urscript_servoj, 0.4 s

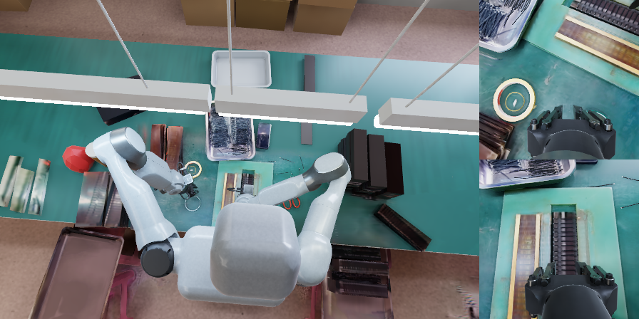R joints 19 67 -93 124 140 27 73, 289 -31 61, 31 0 -95, 1 -100 0, 40. L joints 129 62 -32 -116 -91 -2 -11, 309 229 31, 15 -23 -96, -88 -48 -2, 23. Camera 32 -9 1386, 32 2 -95, 8 -100 1
servoj([0.3270, 1.1772, -1.6201, 2.1558, 2.4497, 0.4715, 1.2658]) # right
rq_move(141) # right
servoj([2.2569, 1.0884, -0.5523, -2.0289, -1.5840, -0.0409, -0.1885]) # left
rq_move(189) # left

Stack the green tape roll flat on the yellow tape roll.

rq_move(142) # right
servoj([2.2979, 1.0211, -0.5531, -2.2788, -1.7901, -0.0483, -0.4979]) # left
rq_move(186) # left
